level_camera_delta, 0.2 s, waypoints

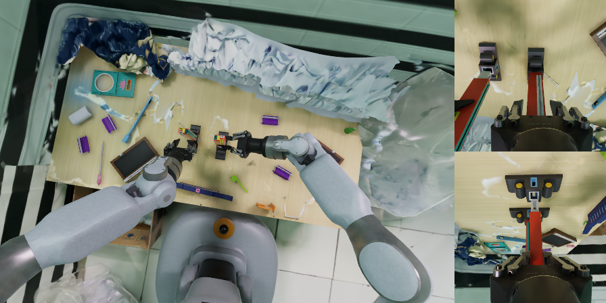R -36 825 87, -86 50 14, -16 -1 -99, 20. L -157 826 90, 8 87 49, -99 1 14, 48. Camera 987, -1 100 6, 100 1 0

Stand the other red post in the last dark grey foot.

R501503501500498499480 L500500500501501501501
